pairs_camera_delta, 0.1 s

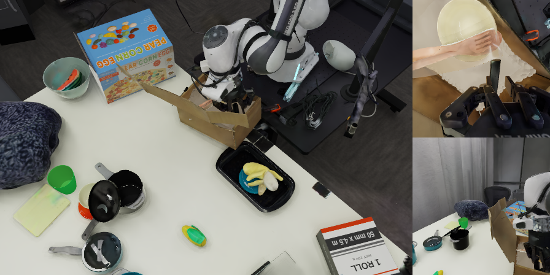R 103 -86 1289, 23 50 83, 96 -23 -12, 32. Camera 1132, -1 -54 -84

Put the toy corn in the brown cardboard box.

position x=-3 y=+5 z=-3 rotation rx=-0.3 ry=+0.1 rz=-0.6 grip=-1
